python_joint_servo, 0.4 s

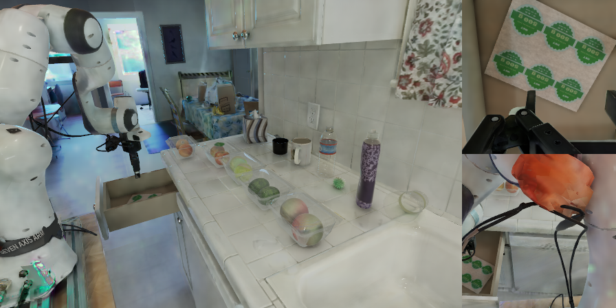R joints 35 29 16 -125 -14 151 70, 327 443 -22, -3 -1 -100, 12 99 -1, 67. Camera 166 -698 489, 46 80 -38, 85 -52 -6
arm.servo_j([0.618, 0.512, 0.285, -2.173, -0.249, 2.635, 1.225])
arm.gripper.move(0.067)

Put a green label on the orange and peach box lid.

arm.servo_j([0.657, 0.535, 0.251, -2.173, -0.289, 2.685, 1.261])
arm.gripper.move(0.068)
